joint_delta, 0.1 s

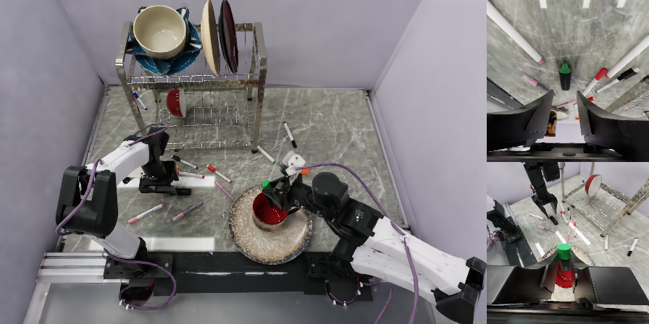R joints 52 38 32 -11 -2 1, 167 -75 229, 56 78 -26, 81 -59 -1, 25. L joints -11 91 54 -55 -1 -101, 252 226 53, -1 0 -100, 100 2 -1, 51. Camera -184 8 956, 51 -2 -86, -1 -100 2

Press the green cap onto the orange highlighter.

R506508399610508495475 L500500500500500500501
